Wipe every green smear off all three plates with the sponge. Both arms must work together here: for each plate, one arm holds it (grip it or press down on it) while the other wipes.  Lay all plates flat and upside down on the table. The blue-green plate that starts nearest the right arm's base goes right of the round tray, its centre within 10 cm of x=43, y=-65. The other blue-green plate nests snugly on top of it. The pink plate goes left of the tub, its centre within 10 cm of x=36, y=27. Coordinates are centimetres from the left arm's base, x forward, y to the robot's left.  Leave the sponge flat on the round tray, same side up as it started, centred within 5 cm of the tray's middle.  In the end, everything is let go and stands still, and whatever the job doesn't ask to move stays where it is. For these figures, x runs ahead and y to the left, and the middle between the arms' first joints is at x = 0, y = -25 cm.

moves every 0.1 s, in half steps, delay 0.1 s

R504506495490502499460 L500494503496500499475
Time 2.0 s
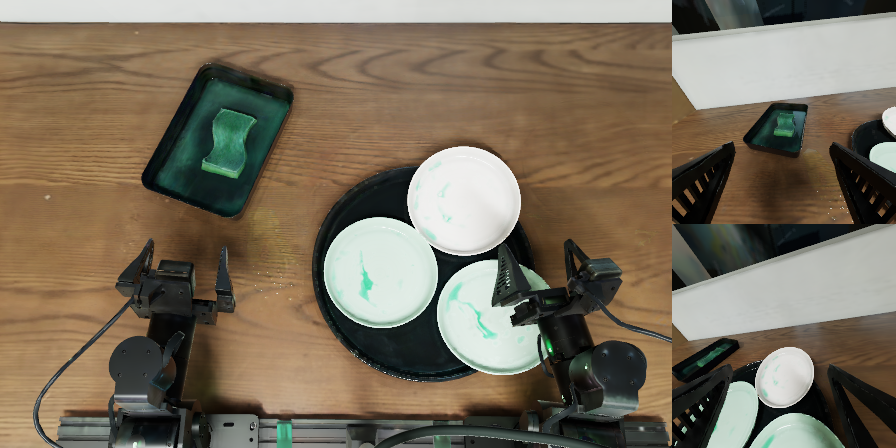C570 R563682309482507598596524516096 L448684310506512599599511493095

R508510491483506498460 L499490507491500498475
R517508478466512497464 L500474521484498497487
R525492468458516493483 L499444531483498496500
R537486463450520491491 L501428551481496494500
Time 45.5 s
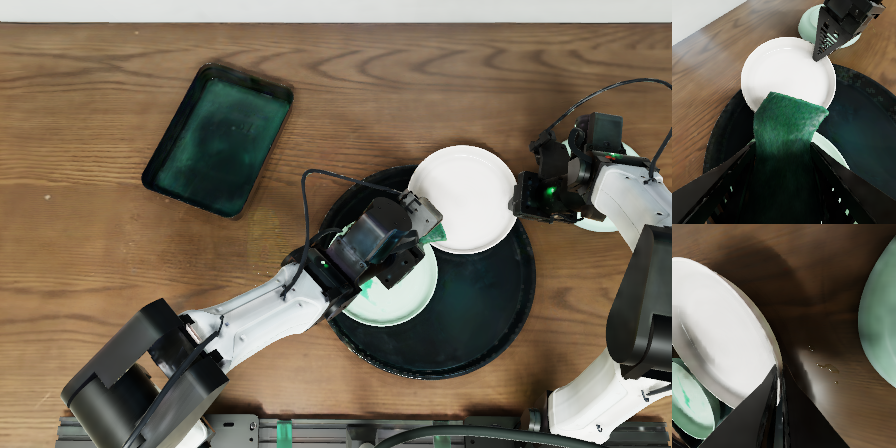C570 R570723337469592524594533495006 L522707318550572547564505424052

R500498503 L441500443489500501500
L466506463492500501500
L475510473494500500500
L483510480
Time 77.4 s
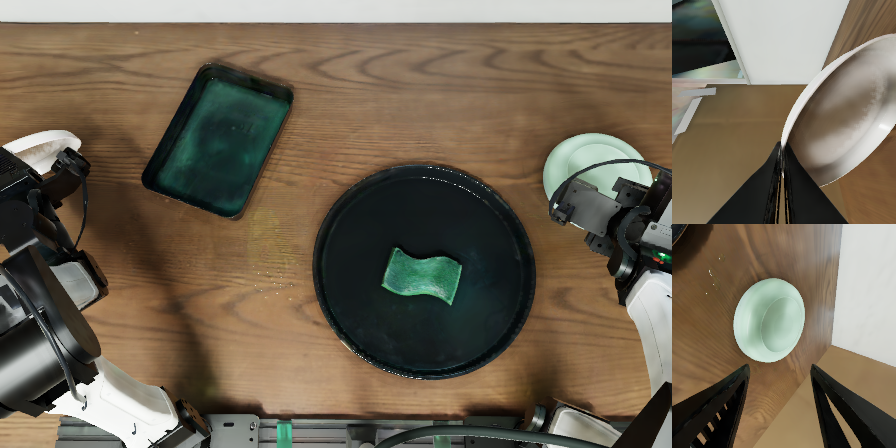C570 R604701331524573564527432568062 L373686345442502581500600497003

L496498499
L497496500
hold
hold
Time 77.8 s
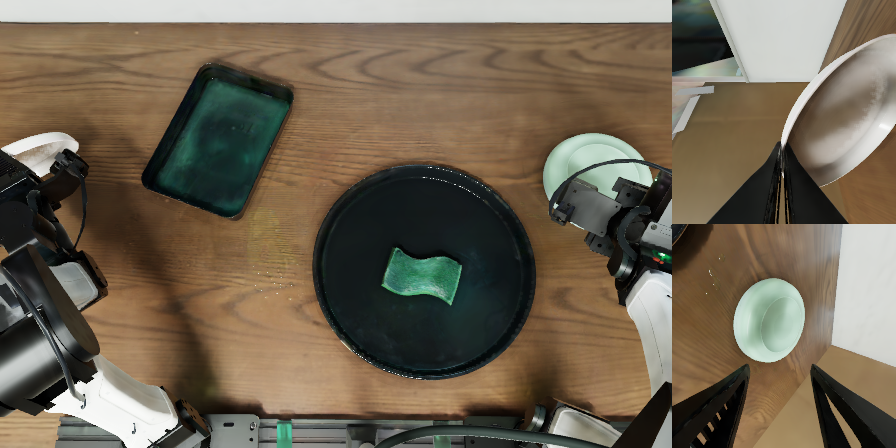C570 R604701331524573564527432568062 L373686344441502581500600497003

hold
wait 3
L508502491497500497540
L514504481492500493540
L528514461482500487540
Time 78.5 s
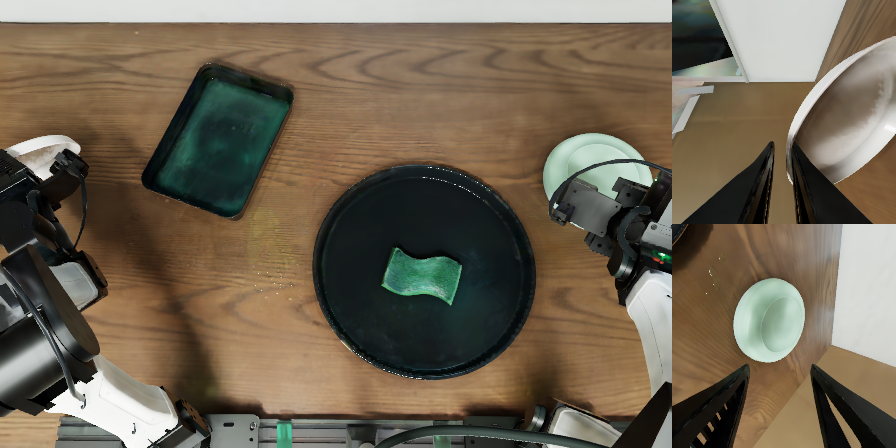C570 R604701331524573564527432568062 L373688344441505581502600495041

L540514445478500483521
L542518446475500481512
L536528452473500479500
L531540458472500478500
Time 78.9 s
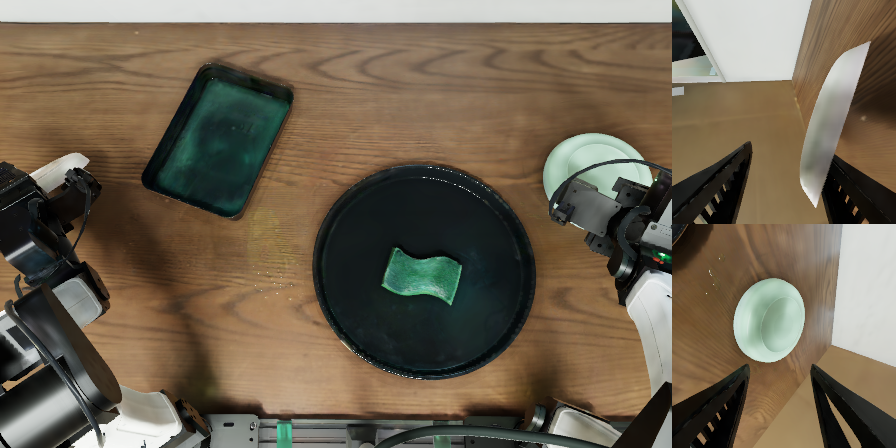C570 R604701331524573564527432568062 L379694335443527577515596477061

L529548464470502479500
L526556467469502478500
L524558473470502477500
L518552479473500479500
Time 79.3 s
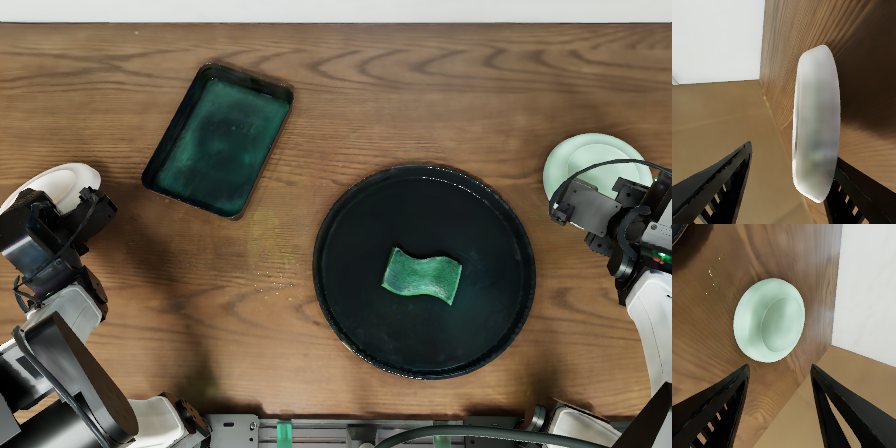C570 R604701331524573564527432568062 L384708328449553568530585456062

L510542488476500482500
L504534495482500487500
L504538498486502488500
L507540495488502490500
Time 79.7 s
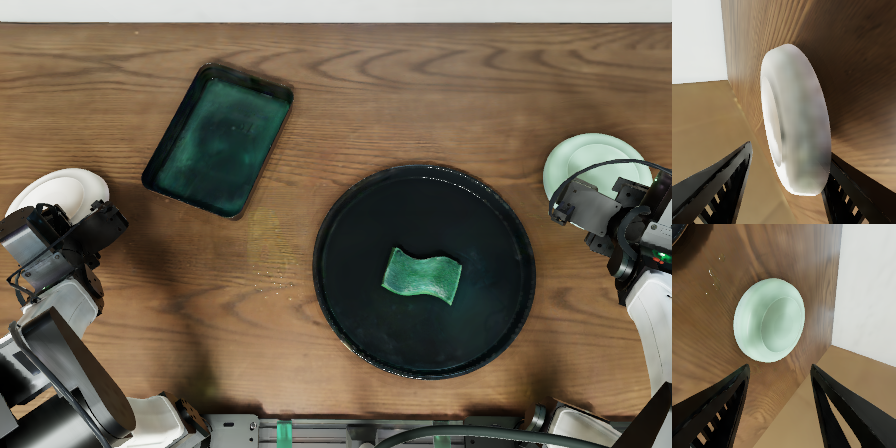C570 R604701331524573564527432568062 L386716324455566559537575445062

L508538494489502491500
L512524489492502493500
L517514483495502496500
L524500473
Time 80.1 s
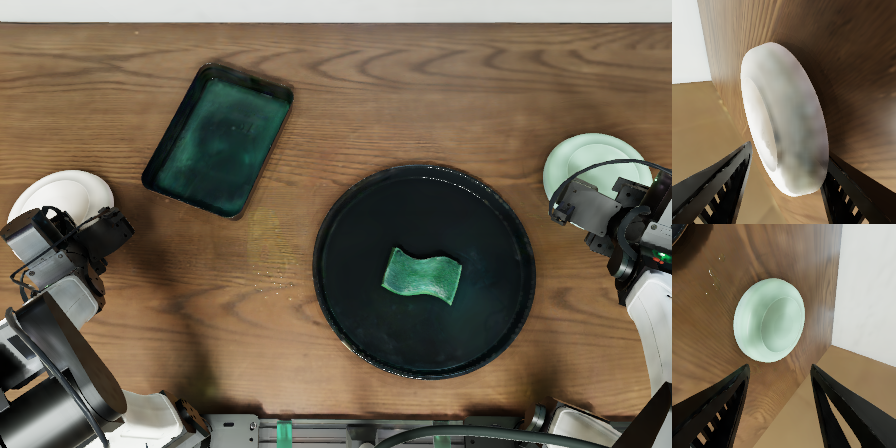C570 R604701331524573564527432568062 L387721323457571556540571442062

L531490461
L530448462
L526416470
L516408485
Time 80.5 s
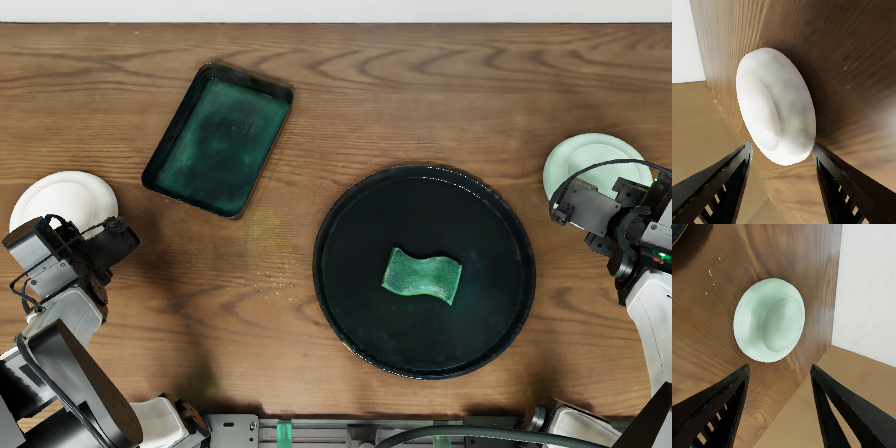C570 R604701331524573564527432568062 L392717316459574553542567439062

L504410498507502504500
L496436510509502505500
L496458510507502504500
L499478507
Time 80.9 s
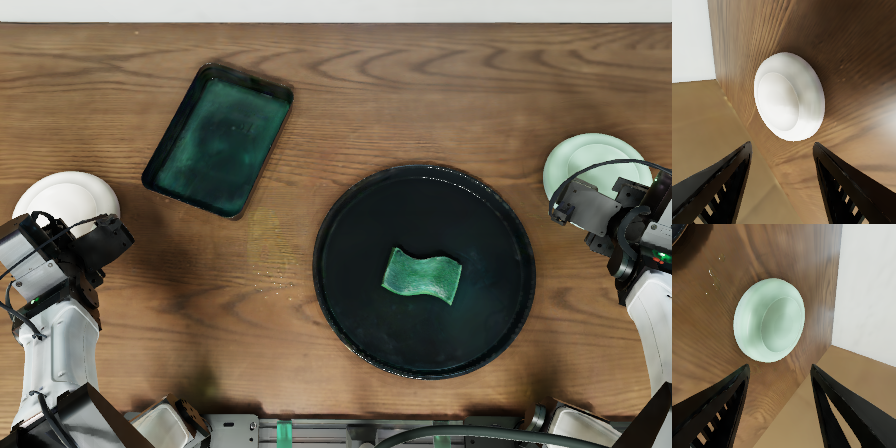C570 R604701331524573564527432568062 L393708315458573554541569440062

L500482506
L499480507
L499482507
L499482507
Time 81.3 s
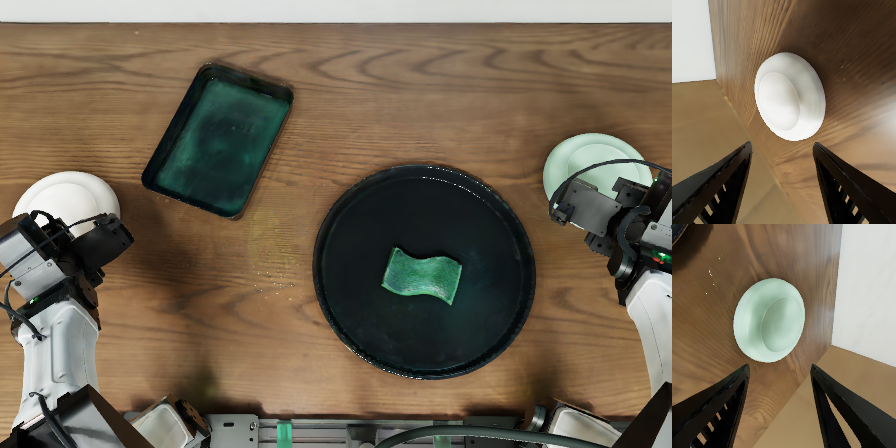C570 R604701331524573564527432568062 L393707315458573554541569440062

L502488504
L503494503
hold
hold
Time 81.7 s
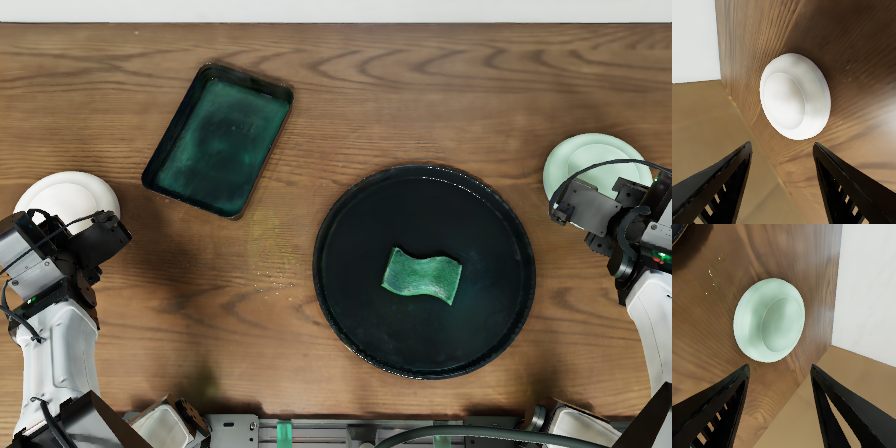C570 R604701331524573564527432568062 L393705316458572556540570441062

hold
hold
hold
hold
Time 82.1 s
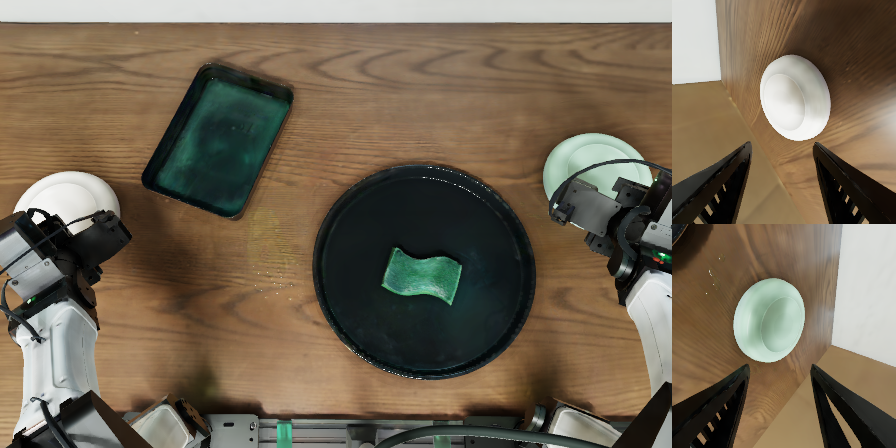C570 R604701331524573564527432568062 L393705316458572556540570441062

hold
hold
hold
hold
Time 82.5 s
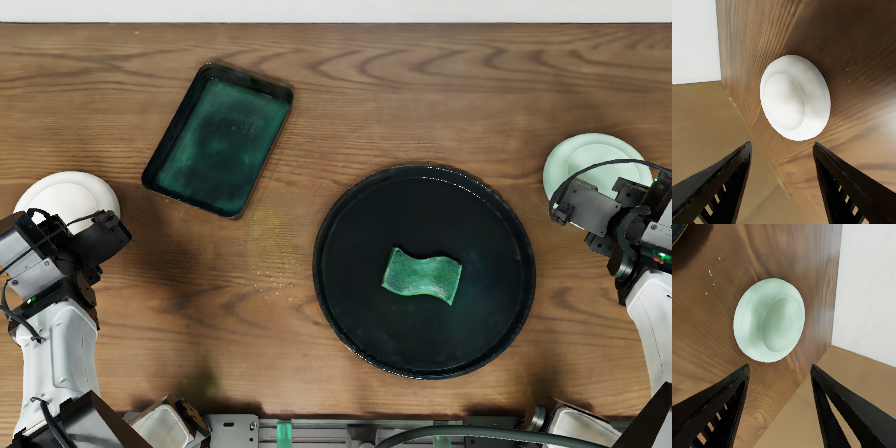C570 R604701331524573564527432568062 L393705316458572556540570441062

hold
hold
hold
hold
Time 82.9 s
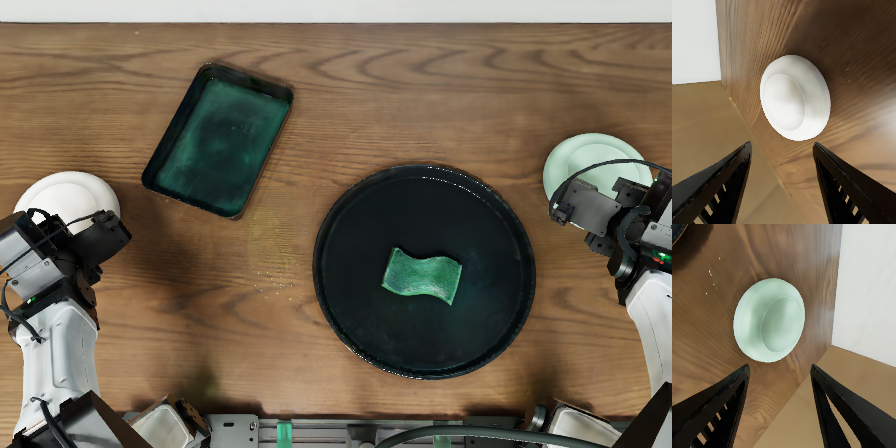C570 R604701331524573564527432568062 L393705316458572556540570441062

done
